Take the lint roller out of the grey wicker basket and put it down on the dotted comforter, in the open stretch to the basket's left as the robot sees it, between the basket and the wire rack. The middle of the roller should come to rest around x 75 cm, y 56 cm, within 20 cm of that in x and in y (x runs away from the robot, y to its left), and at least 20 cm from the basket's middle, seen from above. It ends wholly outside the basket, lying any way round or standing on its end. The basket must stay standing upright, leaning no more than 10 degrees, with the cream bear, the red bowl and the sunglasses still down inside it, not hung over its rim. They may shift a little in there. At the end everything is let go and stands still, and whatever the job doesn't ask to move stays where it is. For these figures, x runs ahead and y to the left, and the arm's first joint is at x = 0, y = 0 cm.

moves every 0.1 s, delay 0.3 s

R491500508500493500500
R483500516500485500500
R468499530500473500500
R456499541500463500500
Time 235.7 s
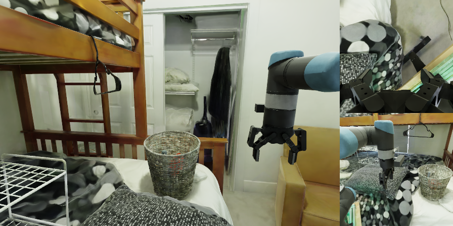C512 R575565372499600499598501480085

R446499550500455500493
R439500555500449500493
R436500558500447500490
R434501560500445499490
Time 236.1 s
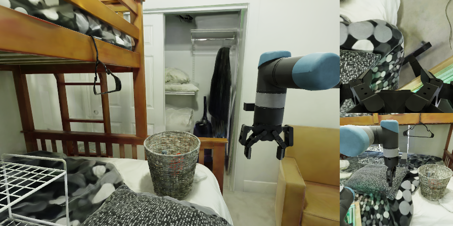C512 R569564379499600499600501499085

R433501560500445499494
R433502561500444499494
R433502561500444500494
R433503561500444500494
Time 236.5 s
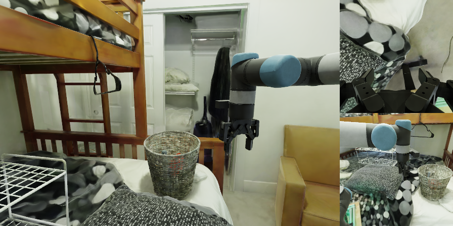C512 R555564393500600498591501541077

R433504561500444500494
R433504560500444500495
R434505560499444499494
R434506560499445499495
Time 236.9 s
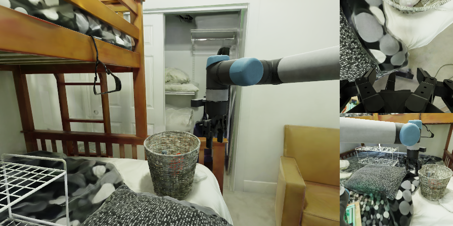C512 R539564408500600499563501578071

R434508560499445499494
R434510560499445499494
R435512559499445499494
R435513559499445499494
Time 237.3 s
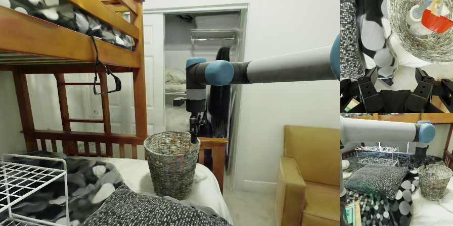C512 R523564423501600499521501598065

R440513554499448499495
R444513550499452499495
R454512541499460499500
R462511534499467499500
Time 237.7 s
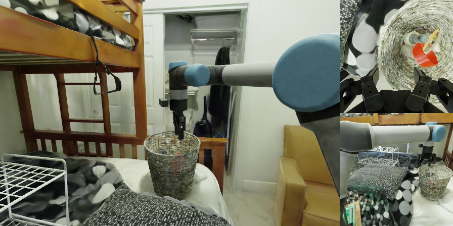C512 R508566438502600500476501597060

R475509522499478499500
R484507513499486499500
R492505506499492499500
R496504502499496499500
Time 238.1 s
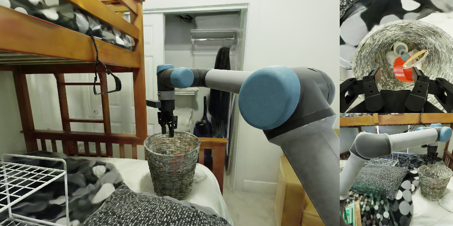C512 R496568449502600500444501583056

R498503500
R499503500
R499503499
R500502499
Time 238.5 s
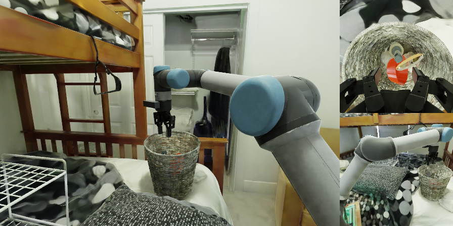C512 R493569452503600500437502577056

hold
hold
hold
hold
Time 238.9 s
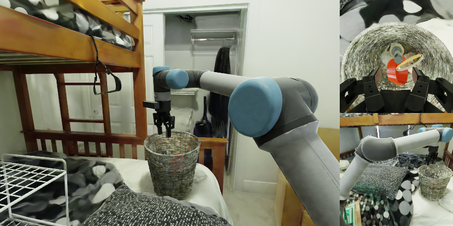C512 R493569452503600499436503577056

R499514502499500499500
R498527503
R498542504498500498500
R498554505498500498500
R499559503
R501561502
R502557500
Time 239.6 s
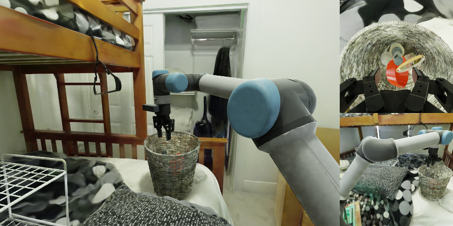C512 R493574452504600498436504577056

R502553500
R502545499
R502539500
R502527500
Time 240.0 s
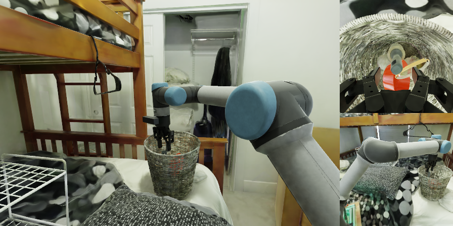C512 R493588453505600497436505576056

R502518500
R502510501500500499460
R501506501500500500460
R501504501500500500460
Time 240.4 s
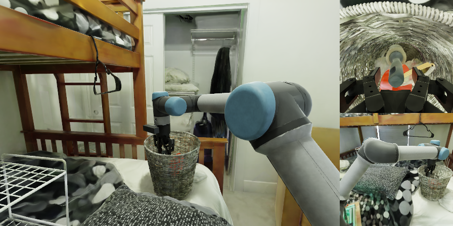C512 R493597452505600497436506576056

R501503501
R501502501500500500460
R501501501500500500471
R501501500499500500475
